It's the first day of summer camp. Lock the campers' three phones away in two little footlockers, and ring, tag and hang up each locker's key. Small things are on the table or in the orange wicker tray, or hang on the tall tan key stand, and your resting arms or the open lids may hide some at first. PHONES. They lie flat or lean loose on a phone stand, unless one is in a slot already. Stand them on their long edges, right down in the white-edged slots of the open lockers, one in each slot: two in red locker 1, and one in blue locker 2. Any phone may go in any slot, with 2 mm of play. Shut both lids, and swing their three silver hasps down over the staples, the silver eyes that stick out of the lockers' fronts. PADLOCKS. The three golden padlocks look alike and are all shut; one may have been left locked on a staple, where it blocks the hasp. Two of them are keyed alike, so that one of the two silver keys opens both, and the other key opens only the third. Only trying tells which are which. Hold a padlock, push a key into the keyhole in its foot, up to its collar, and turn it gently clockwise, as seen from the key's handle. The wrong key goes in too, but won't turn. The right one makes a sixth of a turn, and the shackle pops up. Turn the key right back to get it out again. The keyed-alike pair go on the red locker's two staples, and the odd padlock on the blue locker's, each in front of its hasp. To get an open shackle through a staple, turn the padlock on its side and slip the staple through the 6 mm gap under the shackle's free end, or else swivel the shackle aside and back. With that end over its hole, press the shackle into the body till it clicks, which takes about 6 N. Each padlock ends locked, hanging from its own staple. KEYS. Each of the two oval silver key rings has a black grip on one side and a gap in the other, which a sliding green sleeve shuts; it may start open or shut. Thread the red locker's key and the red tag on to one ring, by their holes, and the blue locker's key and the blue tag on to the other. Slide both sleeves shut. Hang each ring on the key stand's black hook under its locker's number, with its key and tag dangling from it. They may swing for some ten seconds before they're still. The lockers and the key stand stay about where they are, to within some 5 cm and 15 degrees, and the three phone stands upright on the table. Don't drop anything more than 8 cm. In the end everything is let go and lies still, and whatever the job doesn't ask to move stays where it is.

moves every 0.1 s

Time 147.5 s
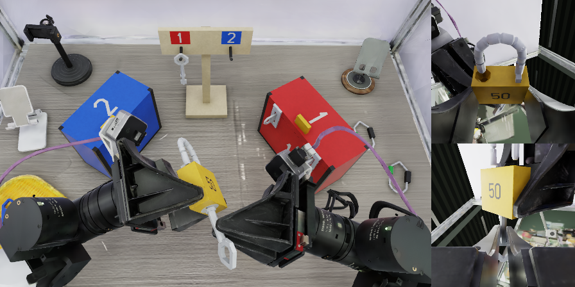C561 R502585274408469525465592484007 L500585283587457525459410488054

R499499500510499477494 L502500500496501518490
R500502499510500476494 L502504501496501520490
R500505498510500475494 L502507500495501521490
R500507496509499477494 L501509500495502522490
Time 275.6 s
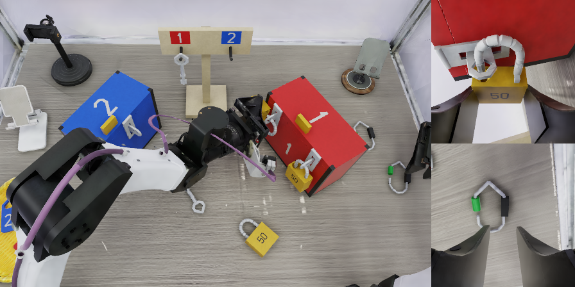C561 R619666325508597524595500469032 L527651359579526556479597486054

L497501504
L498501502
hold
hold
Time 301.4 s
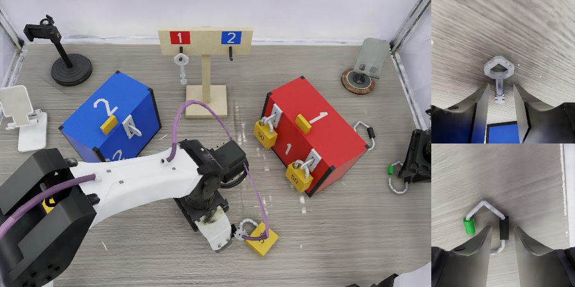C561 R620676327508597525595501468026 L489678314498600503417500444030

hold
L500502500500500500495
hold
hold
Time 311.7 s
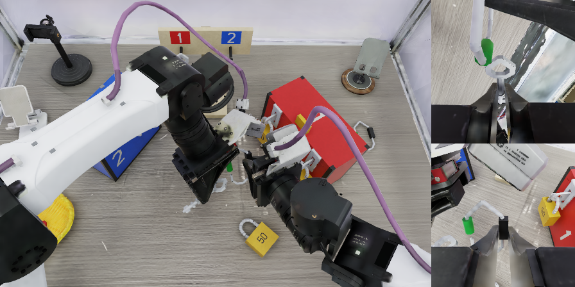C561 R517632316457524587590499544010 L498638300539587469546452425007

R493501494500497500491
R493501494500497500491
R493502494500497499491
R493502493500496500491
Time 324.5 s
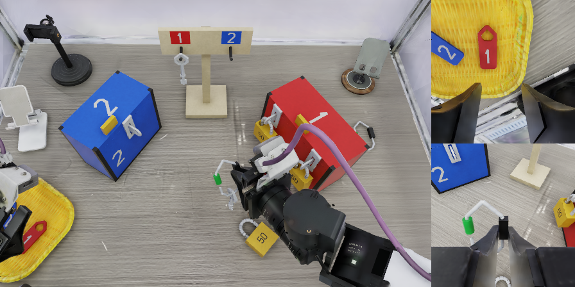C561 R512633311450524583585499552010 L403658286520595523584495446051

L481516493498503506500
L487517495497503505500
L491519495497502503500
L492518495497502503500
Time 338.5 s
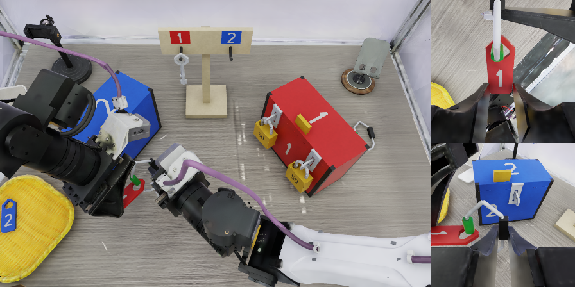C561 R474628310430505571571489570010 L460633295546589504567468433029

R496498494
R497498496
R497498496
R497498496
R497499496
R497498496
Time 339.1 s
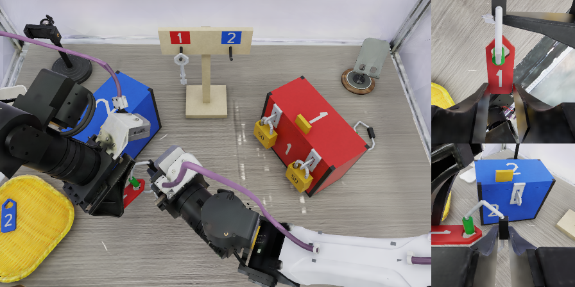C561 R474629310429505571570489571010 L460633295546588504567468433029

R498498497
R499498499
R500498500
R500497500
R500497500
R500498500
R500498500
R500498500
R500498500
R500498500
R500498500
R500498500
R500498500
R500498500
R500498500
R500498500
R500498500
R500498500
hold
L500502499501500499490
R500498500 L501504498502499498490
L501507498504499496490
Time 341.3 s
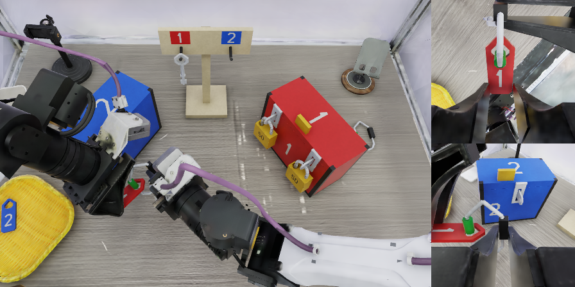C561 R473629309429506570569489571010 L460633296547588505567469432029

L502510497505499495490
L503509497505498495490
L505508499506498494490
L506509500506497493490
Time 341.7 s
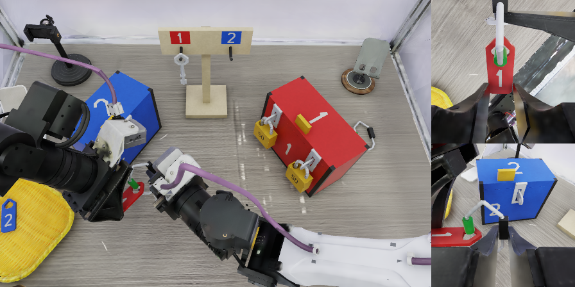C561 R473629309429506570569489571010 L459635294549587510566470431029

L505509500505497493490
L506508500507496491490
L507508501508495489490
L507508501508496489490
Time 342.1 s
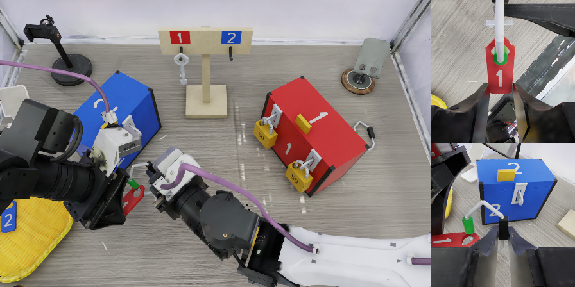C561 R473629309429506570569489571010 L459638293554583516566470431029

L508506502509495489490
L509506504509495488490
L508507503508495489490
L509506504509495488490
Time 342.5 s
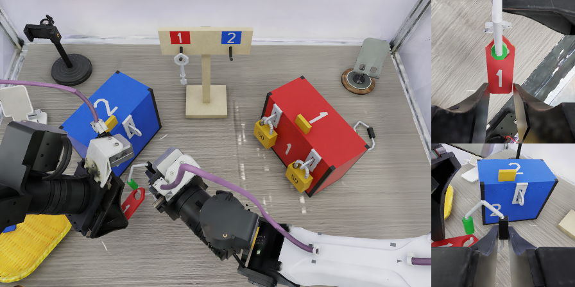C561 R473629309429506570569489571010 L460640293560576525566470431029

L509506505509495488490
L509506505508495489490
L509505506509495488490
L510505507510495488490
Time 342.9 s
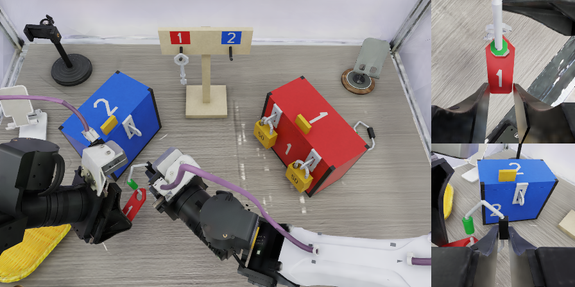C561 R473629309429506570569489572010 L461643293565569533566470431029

L509505506509495488490
L510503507510495488490
L510503507510495487490
L509503507509496488490
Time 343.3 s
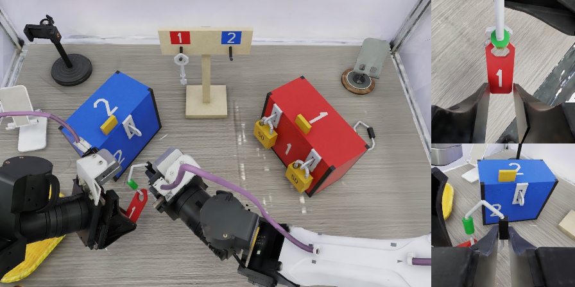C561 R473628309429506570569489572010 L463645293569561540566470432029

L509503507509496489490
L509502507508496489490
L508501507506496491490
L507499505505498493490
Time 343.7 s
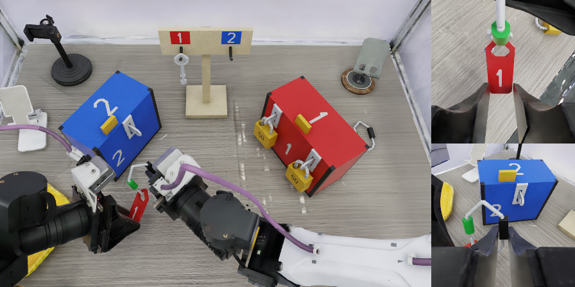C561 R473628309429505570569489572010 L464646294572551547566469432029

L506497505503499495490
L504498504503499497490
L504500502502499497490
L504501501
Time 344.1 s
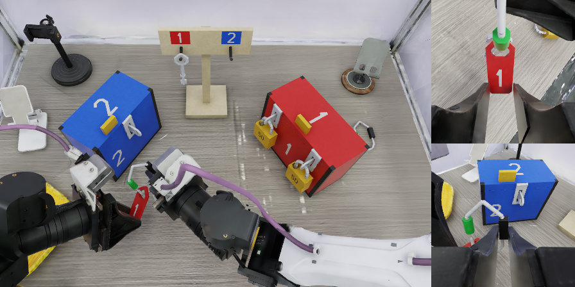C561 R473628309429505570569489572010 L464646295573549548566469432029

L503501502
L502500502
L501499502
hold
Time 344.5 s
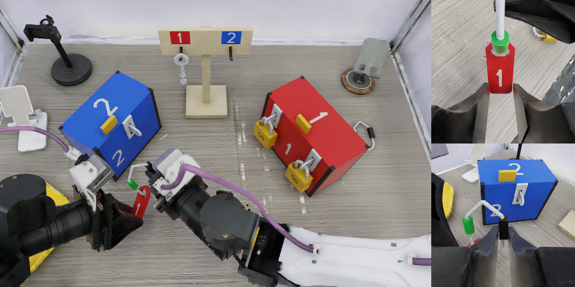C561 R473628309429505570569489572010 L465645295574547549566468432029

hold
L499502500
L499502500
L499501500
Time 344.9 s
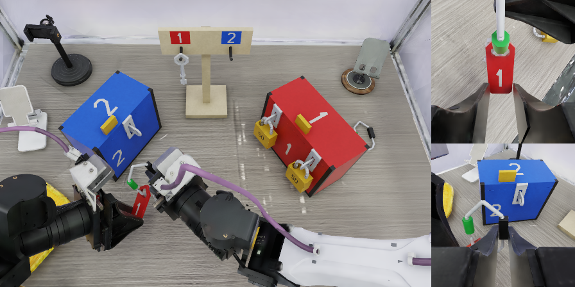C561 R473628309429505570569489572010 L465645295573547549566469432029

hold
hold
L499501500499500501514
L499501499499500501514
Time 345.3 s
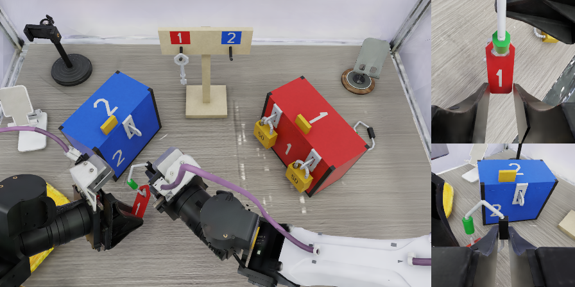C561 R473628309429505570569489572010 L465646295573547550566469432035

L499501499499500501513
hold
hold
hold
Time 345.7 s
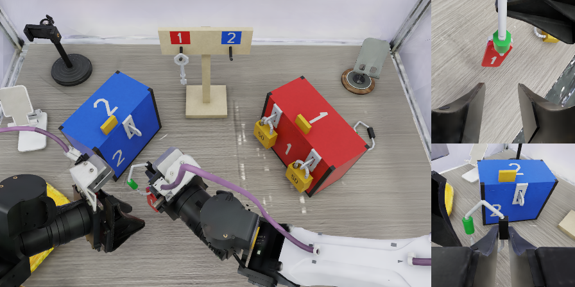C561 R473628309429505570569489572010 L465646295573547550566469432042

hold
hold
hold
L501497501
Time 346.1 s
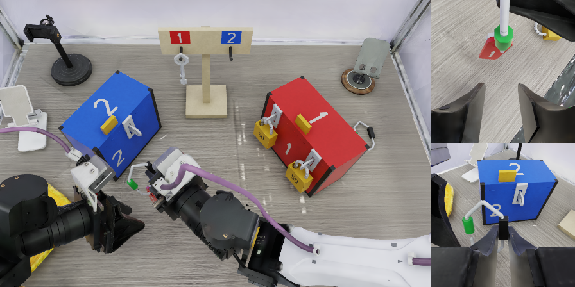C561 R473628309429505570569489572010 L465647295573548549567468433042

L501497501
L501497502
L501496502
L500496502
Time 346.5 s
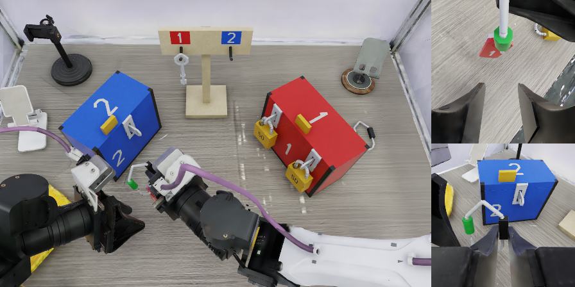C561 R473628309429505570569489572010 L465646295573548549567468433042

L500497501
hold
hold
hold
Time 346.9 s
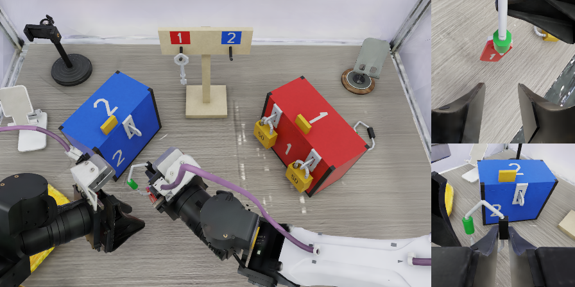C561 R473628309429505570569489572010 L465646295573548549567468432042

hold
hold
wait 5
L501496502500501499486
L501492504500501499486
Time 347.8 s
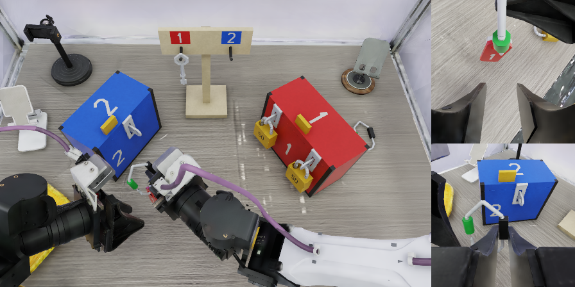C561 R473628309429505570569489571010 L465645295573548549566469432034

L503485508500501499489
L503480511
L503479511
L502479511
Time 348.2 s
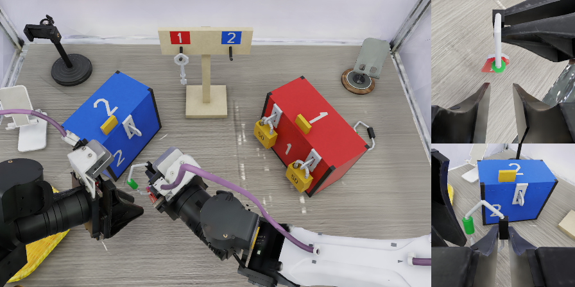C561 R473628309429505570569489571010 L466638299573546550566470431028

L502480510
L502481510
L501484508
L501486507
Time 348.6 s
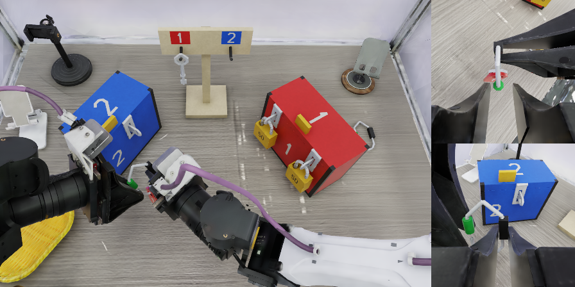C561 R473628309429505570569489571010 L467631303573546550566470431028

L500492503
L500498500
L499502498
L499504498
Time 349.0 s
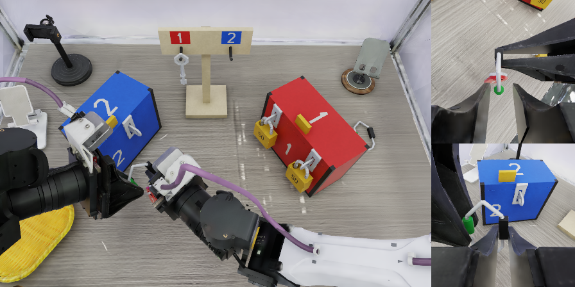C561 R473628309429505570569489571010 L467629304573547549566469432028

L499503499
L499503499
L500502499
hold
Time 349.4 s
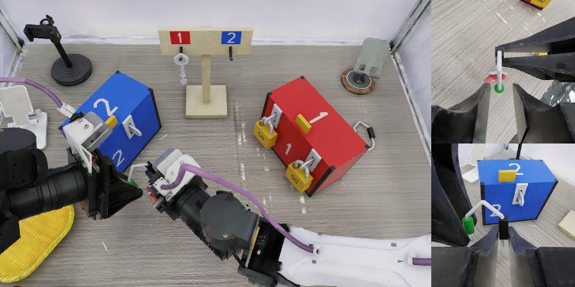C561 R473628309429505570569489571010 L467630304573547549566468432028

hold
L500500500500500500479
L500500500500500500479
L500500500500500500485
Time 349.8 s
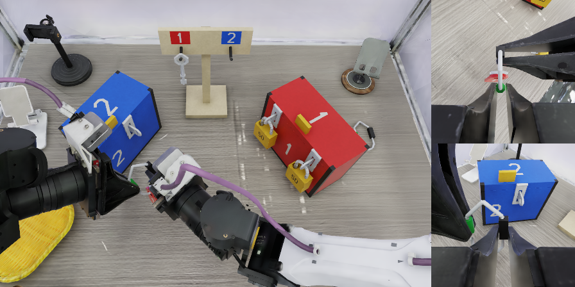C561 R473628309429505570569489571010 L467630304573548549566469432010

hold
hold
hold
L501500499500500500504
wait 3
L501503500
L502506500
L502508499
L503511499
L504514499
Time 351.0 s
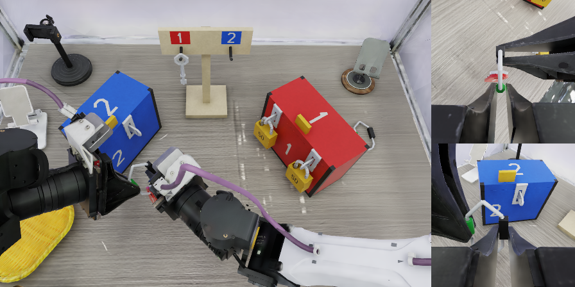C561 R473628309429505570569489571010 L467630304573548549566469432010

L504515499
L503512499
L502509499
L501508499
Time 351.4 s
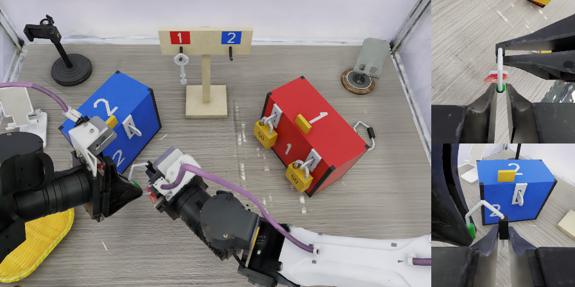C561 R473628309429505570569489571010 L468632303573548549566469432010

L501507499
L501506500
L500504500
L500503500
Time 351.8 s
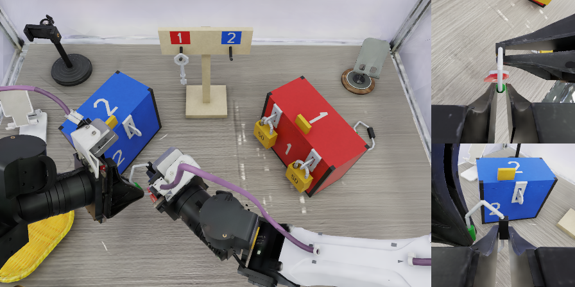C561 R473629309429506570569489571010 L468634303573548549566468432010

R499498500
R499497500
R499497500
R499497500
R499497500
R499498500
R499498500
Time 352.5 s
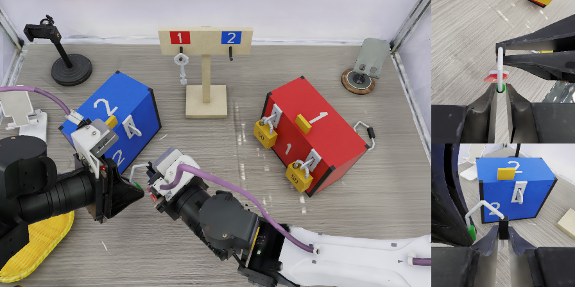C561 R473629309429507570569488571010 L468634303573548549566468432010

R499498500 L499501500500500500535
R499498500 L499501500499500500535
L499500500500500500528
R500503500 L500497501
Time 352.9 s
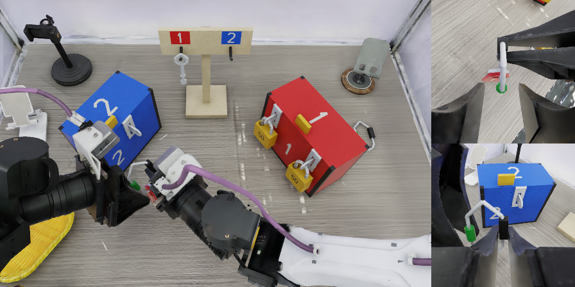C561 R473627309429503570570490571010 L468635303573548549566468432044

R501505500 L499496501
R501506500 L499496501
R500506499 L500496501
R500505499 L500497500
R501505500 L501497500
R501505500 L500497500
R501504500 L501497500
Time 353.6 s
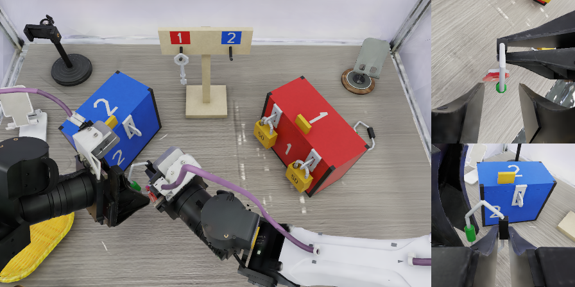C561 R473628309429505570569489571010 L468635303573548549566468432044

R500502499 L500497500
L500497500
L500497500
L501497500
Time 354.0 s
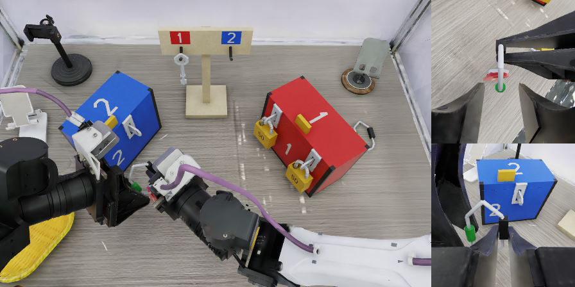C561 R473628309429506570569489571010 L468634303573548549566468432044

L501498500
hold
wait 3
L496499497
L492499493
